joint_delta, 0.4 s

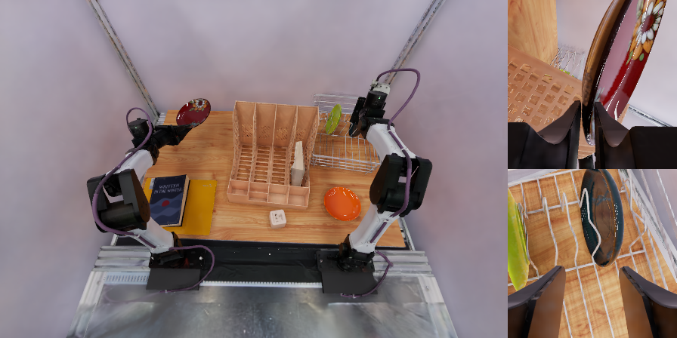R joints -9 109 88 -6 14 5, 540 -423 201, 81 -36 -45, -39 -92 4, 43. L joints 16 95 59 9 37 -90, 463 301 213, 85 -38 -37, 44 12 89, 6. Camera -108 12 855, 51 2 -86, 2 -100 -1

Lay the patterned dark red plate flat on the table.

R472550468634498390499 L567684583397550822494
